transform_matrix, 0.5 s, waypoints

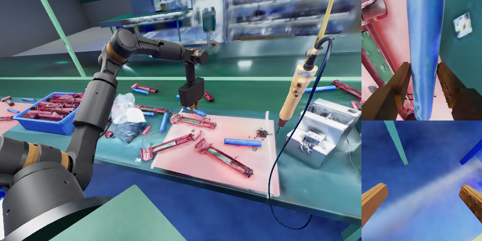R 571 -439 -232, 66 -3 -75, -4 -100 1, 72. L 632 559 44, -2 1 -100, 100 4 -2, 26. Base. Head 46 42. Camera 127 39 554, 49 62 -61, 70 -70 -15
right matrix: 0.749 -0.043 0.661 0.571 -0.029 -0.999 -0.033 -0.439 0.662 0.006 -0.750 -0.232; gripper: 0.072
left matrix: -0.037 0.999 -0.017 0.632 0.999 0.037 0.006 0.559 0.007 -0.017 -1.000 0.044; gripper: 0.026
base: 0.000 0.000 0.000
head: 0.808 0.731

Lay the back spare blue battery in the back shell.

right matrix: 0.750 -0.043 0.660 0.571 -0.029 -0.999 -0.033 -0.438 0.661 0.006 -0.750 -0.232
left matrix: -0.290 0.957 -0.010 0.624 0.957 0.290 0.011 0.537 0.013 -0.006 -1.000 0.075; gripper: 0.022
